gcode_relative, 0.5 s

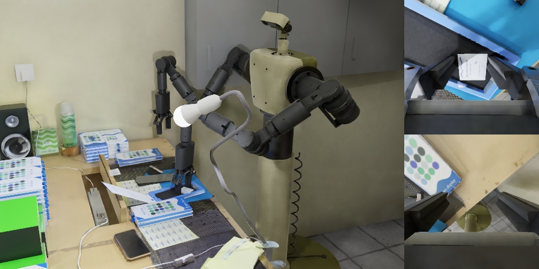R 407 -413 107, 0 1 -100, -69 -72 -1, 78. L 453 37 13, 4 -5 -100, -80 -61 0, 57. Camera 944 1615 855, -32 -88 -34, -94 34 0

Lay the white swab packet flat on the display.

T2 G91 G1 X0.8 Y0.5 Z3.3 A0.0 B-0.2 C0.0 S47.9
